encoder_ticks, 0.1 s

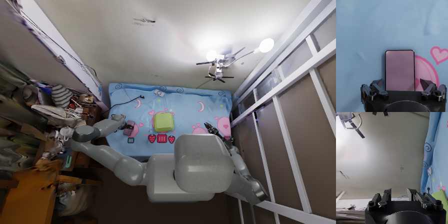R joints 90 -48 -155 79 107 -35 -56, 383 -255 188, 74 66 14, 5 15 -99, 37. L joints -24 -28 109 -83 -100 30 -6, 396 426 26, 14 -4 -99, -24 -97 0, 86. Camera 5 53 1412, 37 1 -93, 0 -100 0
3071,1507,279,2950,3265,1650,1416,37,1770,1724,3283,1100,909,2387,1985,86

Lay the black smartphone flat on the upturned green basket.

3071,1507,279,2950,3265,1650,1416,38,1794,1706,3283,1122,906,2370,1986,89
